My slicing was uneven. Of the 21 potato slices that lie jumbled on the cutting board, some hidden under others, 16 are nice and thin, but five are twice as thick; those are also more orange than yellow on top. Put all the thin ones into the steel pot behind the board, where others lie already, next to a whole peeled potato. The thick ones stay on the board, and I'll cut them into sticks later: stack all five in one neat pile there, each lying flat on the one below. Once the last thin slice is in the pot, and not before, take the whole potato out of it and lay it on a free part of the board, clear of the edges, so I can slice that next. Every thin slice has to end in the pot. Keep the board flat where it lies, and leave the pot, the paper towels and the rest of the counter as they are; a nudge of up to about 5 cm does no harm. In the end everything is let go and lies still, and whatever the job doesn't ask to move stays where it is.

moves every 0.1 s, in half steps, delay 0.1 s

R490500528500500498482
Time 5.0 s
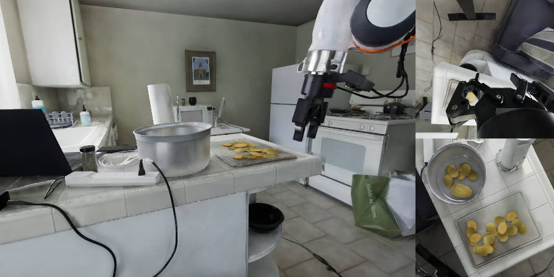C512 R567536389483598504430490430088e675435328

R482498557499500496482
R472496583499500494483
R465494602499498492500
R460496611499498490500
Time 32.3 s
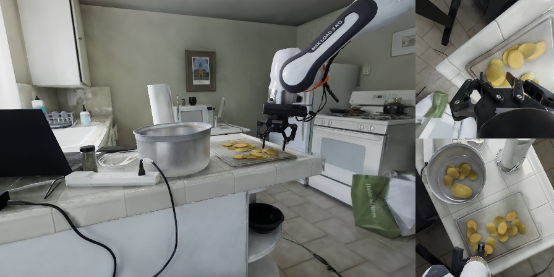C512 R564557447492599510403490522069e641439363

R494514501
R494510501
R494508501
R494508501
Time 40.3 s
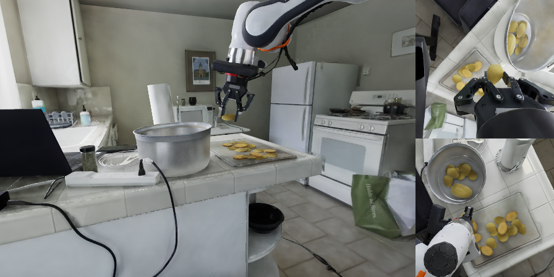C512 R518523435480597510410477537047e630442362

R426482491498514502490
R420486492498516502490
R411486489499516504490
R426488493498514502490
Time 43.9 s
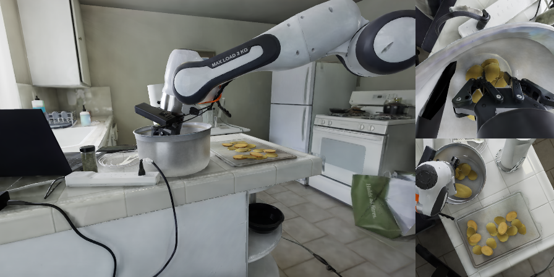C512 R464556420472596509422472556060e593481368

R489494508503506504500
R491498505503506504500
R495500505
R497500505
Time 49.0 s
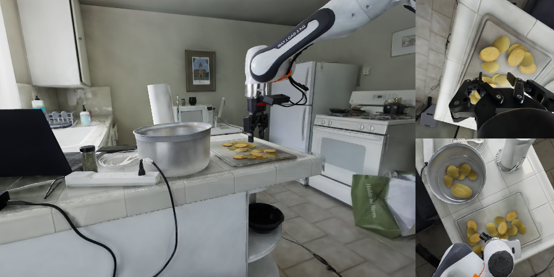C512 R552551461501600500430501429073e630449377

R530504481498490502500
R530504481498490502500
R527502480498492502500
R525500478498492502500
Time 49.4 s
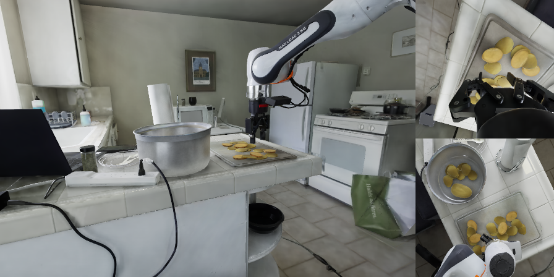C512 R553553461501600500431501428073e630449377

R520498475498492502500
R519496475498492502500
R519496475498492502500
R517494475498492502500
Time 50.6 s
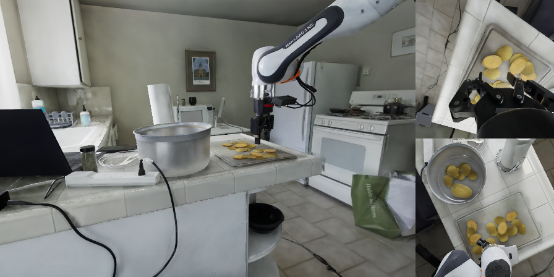C512 R556552458500600500433500426073e633446375

R495502507
R495502507
R495502507
R495502505
R495502505
R495500505
R497500505
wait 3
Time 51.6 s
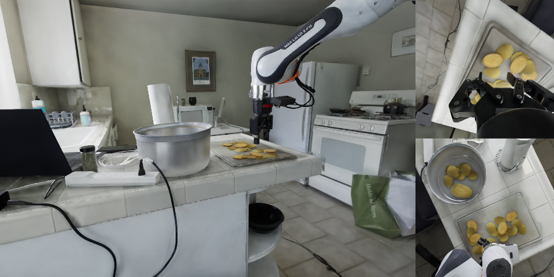C512 R556552459500600500433500426073e633447375

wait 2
R500514500
R500528502
R499538504
R495542507
R495538509
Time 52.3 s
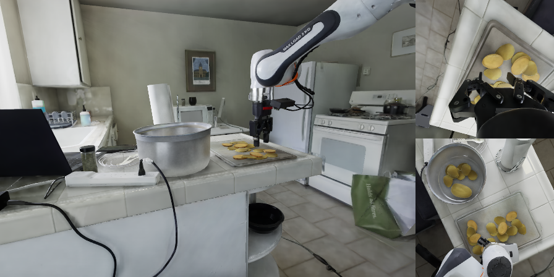C512 R556556459501600499433500426073e632448377

R495530509
R495522509
R497516507
R497512507
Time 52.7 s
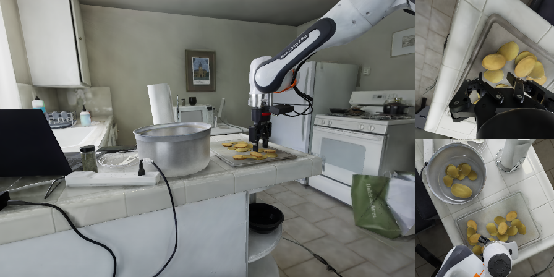C512 R555560459501600499433500426073e630449378

R499512506
R499510504
R501510504
R503508504502498502494
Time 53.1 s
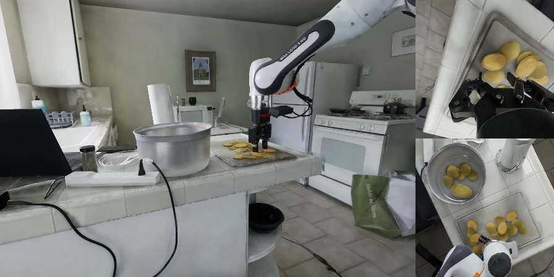C512 R555562459501600499433500425073e630450379

R502508502502498502494
R504510501502498502489
R508512497502498500494
R508512497502498500489
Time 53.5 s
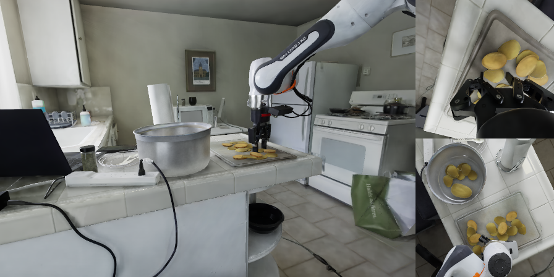C512 R554561460500600499433500425062e630450379

R510514497502500500494
R512516496500500500487
R511516494500500500491
R511516494500500500490
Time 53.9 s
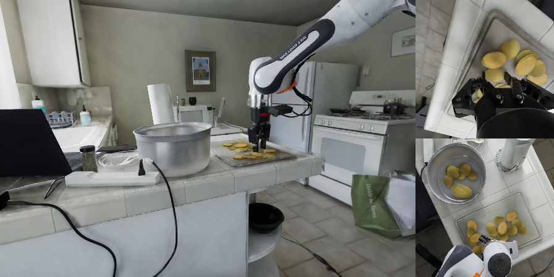C512 R554561460500600499433500425057e630449378

R511516494500500500491
R511516494
R511516494
R511516494
R511516494
R511516494
R510508497
R508500499
R506482499
R506464501
R506454501
R506446499
R507450495
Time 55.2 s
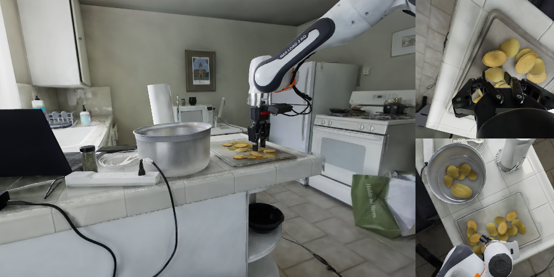C512 R554559461500600500433500426057e630449378

R507458493
R509470491
R509478491
R507484491
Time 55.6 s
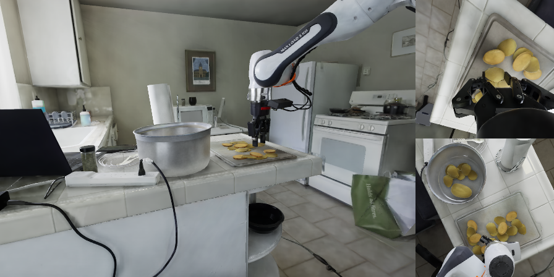C512 R554555461500600500433500426057e631448377

R507484491
R507484491
R505484493
R503488495
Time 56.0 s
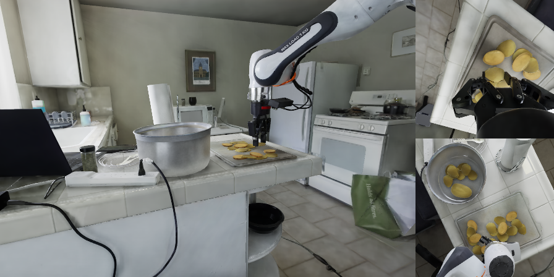C512 R555554460500600500433500426057e632448377

R503492495
R502500498
R500504498
R500506498
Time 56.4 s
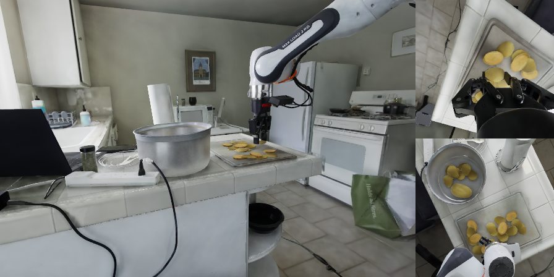C512 R555552460500600500433500425057e632447376

R500506498
R500506498
R500506498
R500504498
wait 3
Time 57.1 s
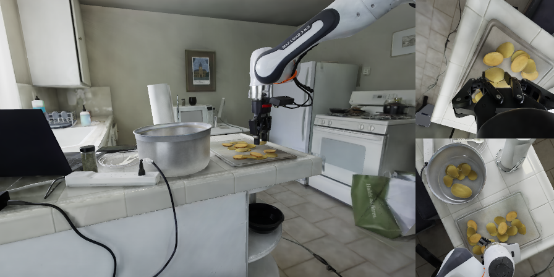C512 R555553460501600499434500425057e632447376

hold
R466476489503516504490
R436450475503532508490
R406426465503546510490
R389410458504554512490
R388404454502556512490
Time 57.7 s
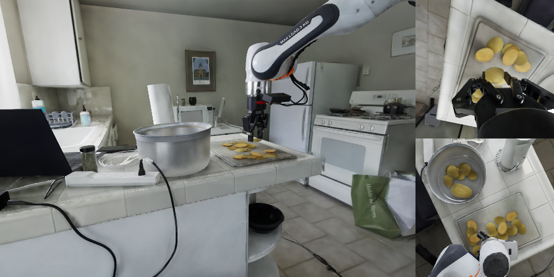C512 R547547457497600502424499435057e631447375

R392406455500558512490
R397410459498558512490
R397414461496558511490
R402428466494554511490
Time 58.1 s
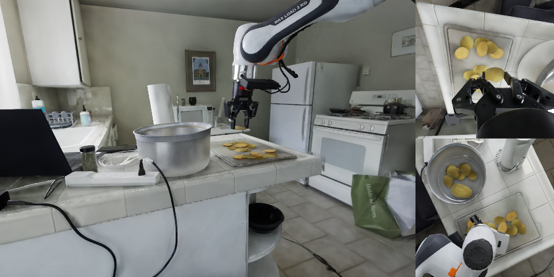C512 R529532448491599505408493461057e628447371

R405442470493550509490
R412460477495544509490
R410472477495542507490
R405478476495542507490
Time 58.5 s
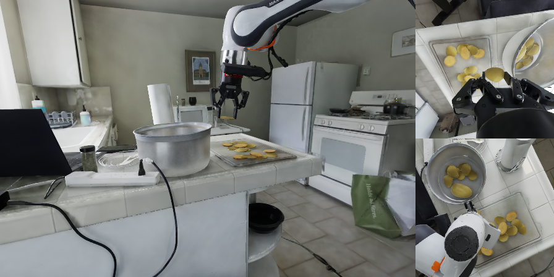C512 R518524443487599506403488480057e625448369

R408480477495542507490
R403486476493542509490
R403490474493542509490
R407492475493540509490
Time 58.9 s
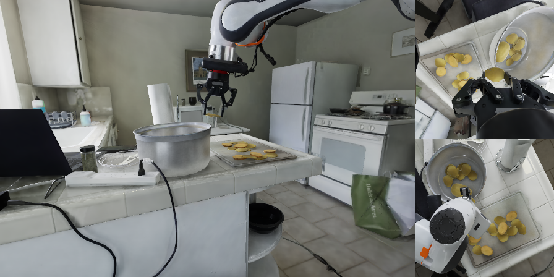C512 R506521438483598507401483499057e619452369

R405496474493540507490
R403500470493542509490
R405502472493540509490
R405512472493540509490
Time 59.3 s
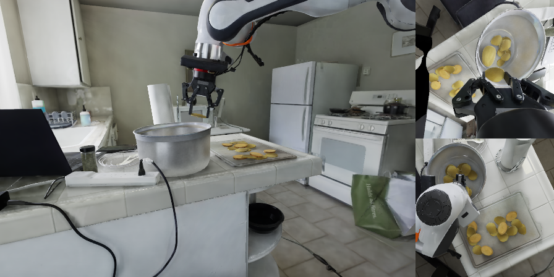C512 R494521432480598508404479517057e612457369

R405522472493542509490
R409526475493540509490
R416542476492540511490
R420556478492542511490
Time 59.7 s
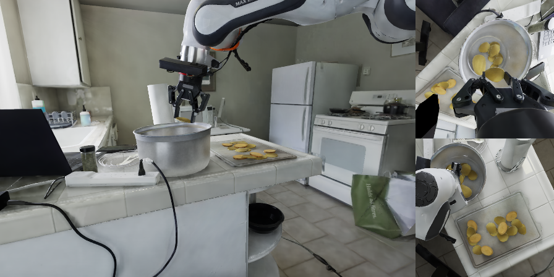C512 R480525426477597509410476537057e604464369

R427560483492540513490
R435570487494534511490
R444576490496528511490
R452578491497524509490
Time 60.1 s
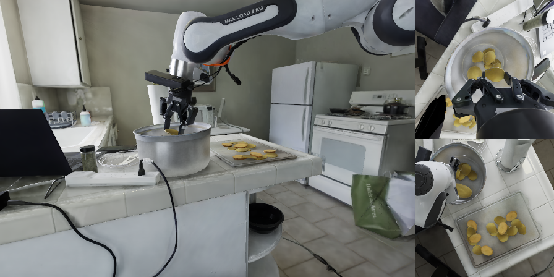C512 R473534423475596510418474550057e600470368

R463558495497518507490
R469552495499514504490
R473544494499510504490
R473540496499508504490
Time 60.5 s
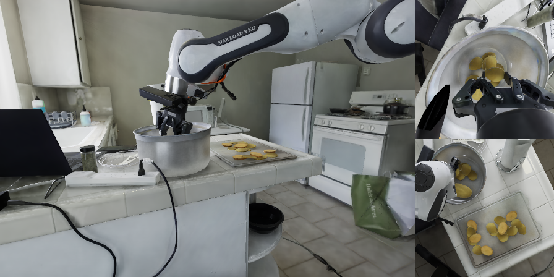C512 R469545421474596510421473555057e597474368

R475536496499508504490
R477534497499508504490
R477528497499508504490
R479524497501506504490
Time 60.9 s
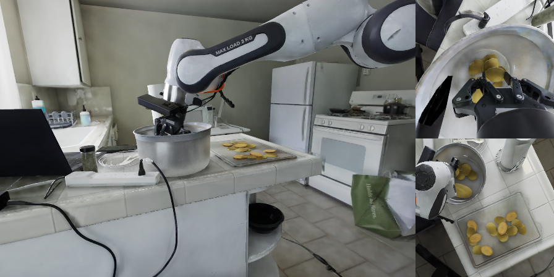C512 R468550421474596510422473556057e595477368

R479520497501506504490
R482516499501506504490
R482516499499506504490
R482516499498508502490
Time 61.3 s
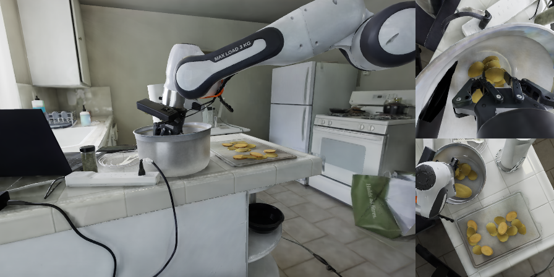C512 R467553420474596510422472556057e594478368

R482514499498508502490
R482510501501506504514
R482506501501506504512
R484502500501506504512
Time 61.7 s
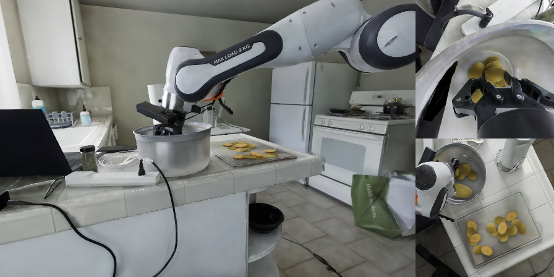C512 R467555420474596510422473556066e594479368

R486500500501506504500
R486500502500506502500
R488502502498506502500
R490502501
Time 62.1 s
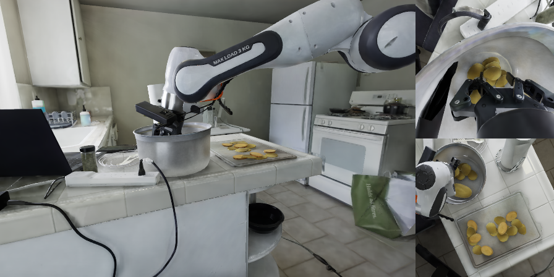C512 R466555420473596511423472557069e594480368

R492504501
hold
hold
hold
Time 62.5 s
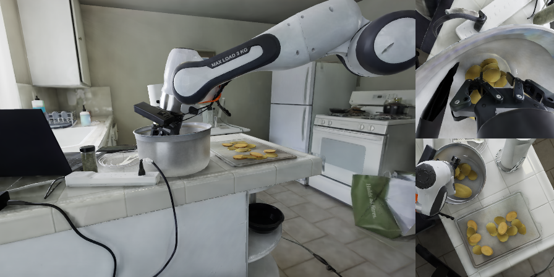C512 R464555420472595511424471558069e593481368

R506498499
R506498499
R506498499
R506498497
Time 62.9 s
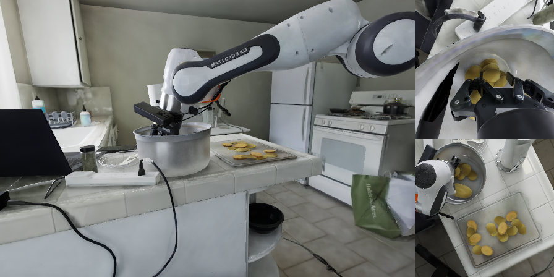C512 R464555420473596511424472558069e593482368

R504498497
R504498499
hold
hold
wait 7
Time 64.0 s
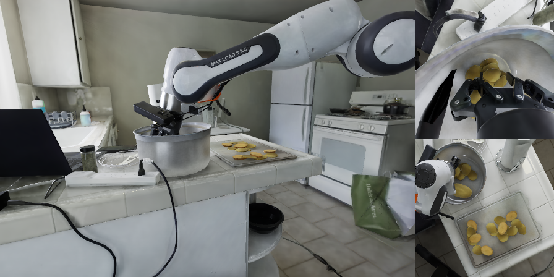C512 R464555420473596511424472558069e593481368

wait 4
R513456508
R523412517
R534372525502490498500
R543352530503480493500
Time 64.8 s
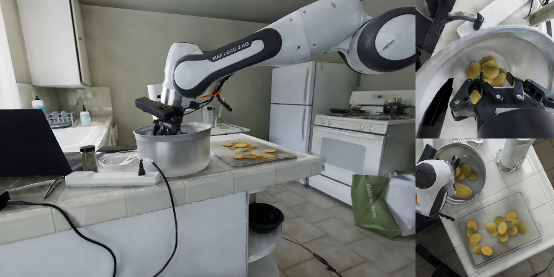C512 R466549421473596511424472559069e594479368

R555358542505472493500
R559374556505466493500
R560416562503468493500
R558450564501470494500
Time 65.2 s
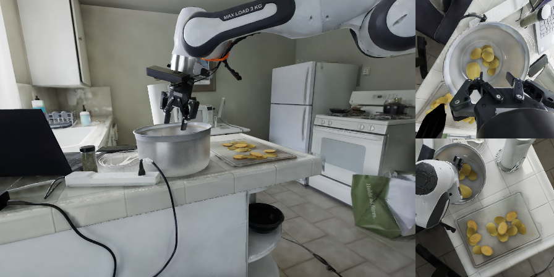C512 R476527428476597510416475549069e600470370

R556472562501474494500
R533488544501480496500
R536496541501480496500
R541500542499478496500
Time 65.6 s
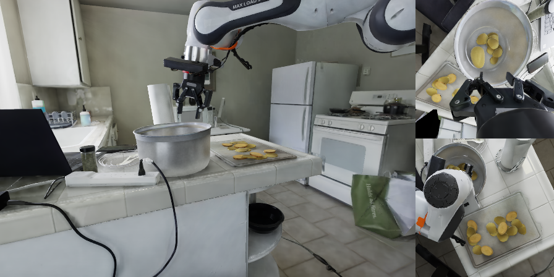C512 R486521438479597508411478539069e604467373

R554500551499476496500
R544500540499482496500
R551502541499482496500
R553506541499480496500
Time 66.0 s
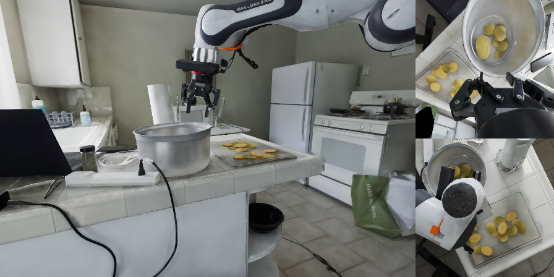C512 R495522446482598507407481530069e607466376

R560510548499476496500
R548508535500480498500
R550514539500480498500
R551520541500480498500
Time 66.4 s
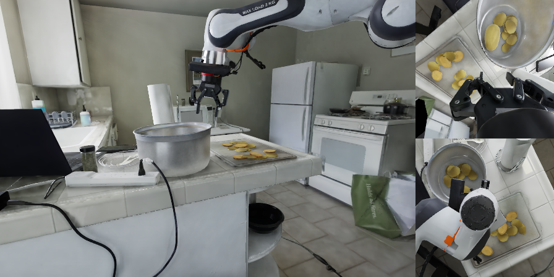C512 R504523454484599505404483521069e611464379

R555526546499476496500
R540520539500482498500
R540526540500482500500
R540532540500480500500
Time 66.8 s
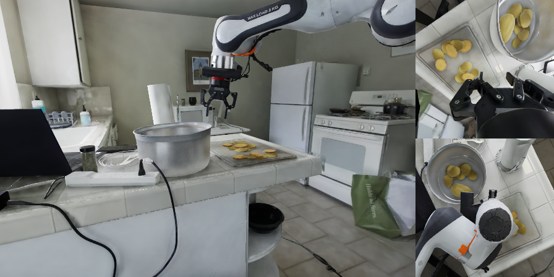C512 R513527460487599503402486513069e614463381

R548540548500476498500
R534530539500480500500
R533534544500480502500
R533538546502480502500
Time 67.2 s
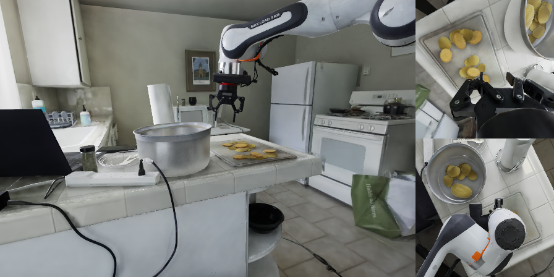C512 R521532466490599501401490504069e616463384

R538548553502478502500
R527540543502482502500
R527542547502482502500
R528546552502480502500
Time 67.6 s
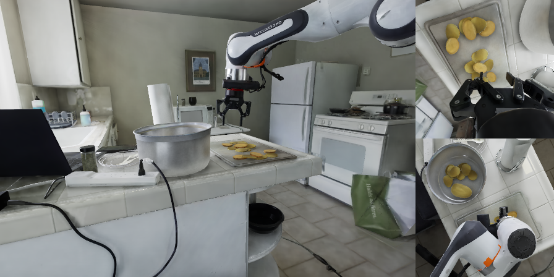C512 R528537471491600500400491496069e618463386

R531552558502478502500
R522546553502480502500
R520544550502482502500
R513538545502484502500
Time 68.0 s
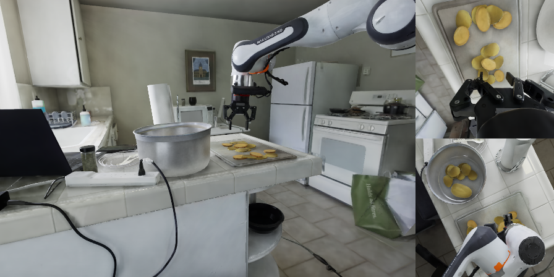C512 R536543477493600498401493487069e620464389

R508532543502486502500
R504528540505486503500
R500524538505490503500
R497522537505492503500
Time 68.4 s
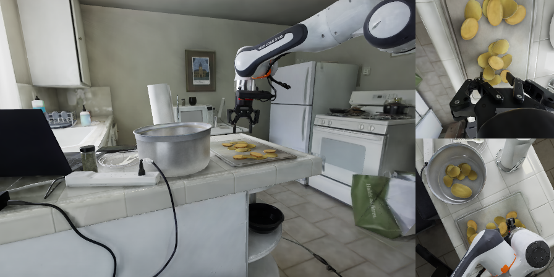C512 R540547481494600497402494482069e620466391

R495520535505494503500
R495520533505494503500
R491516532505494503500
R491516532505494503500
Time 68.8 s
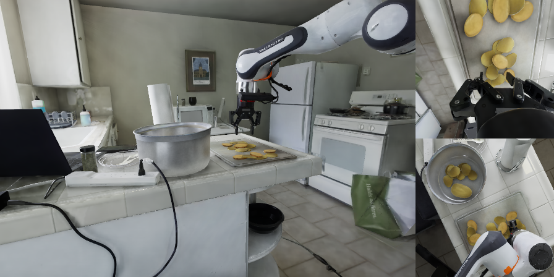C512 R542549482495600496402494480069e621466392

R493516533505496505500
R491516532505496505500
R488514530505496505500
R483512525505496503500
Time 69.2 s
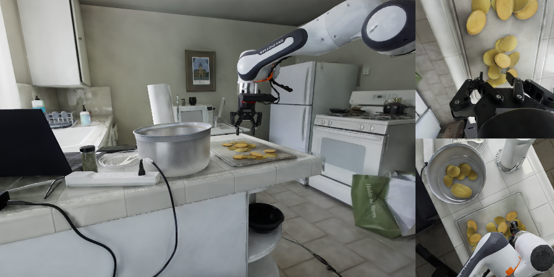C512 R544550484495600496402494480069e621467393

R481510523505496503500
R481508521505496503500
R481508523505496503500
R485506522505496503500
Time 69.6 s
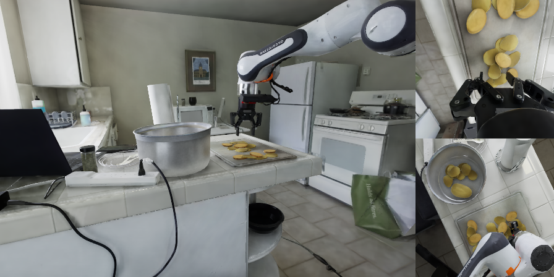C512 R543550484494600497402493479069e621468393

R489506520
R494504513
R499500506
hold
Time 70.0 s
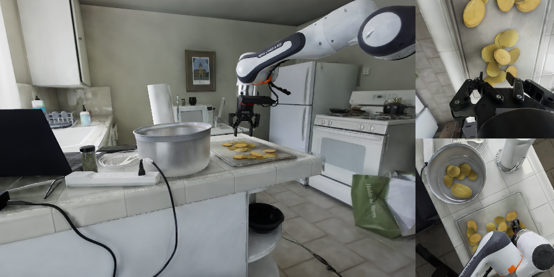C512 R541551487493600497403492478069e620469394

R502496500
R504496497
R504498497
R506500497
